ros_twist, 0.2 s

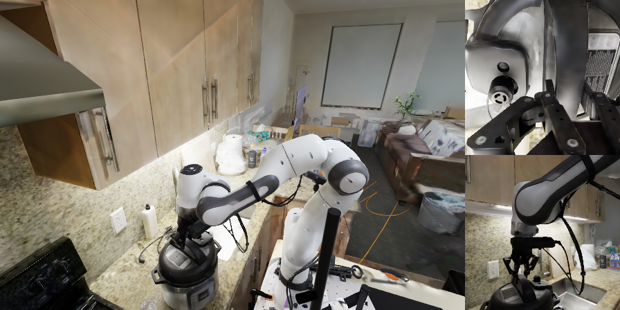R 404 156 426, 17 -4 -98, 26 96 0, 29. Camera -11 709 1081, 34 -86 -39, -93 -37 0

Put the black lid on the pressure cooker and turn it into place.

twist: {linear: {x: 0.002, y: 0.002, z: 0.000}, angular: {x: 0.00, y: 0.00, z: 0.00}}
gripper: {position: 0.000}
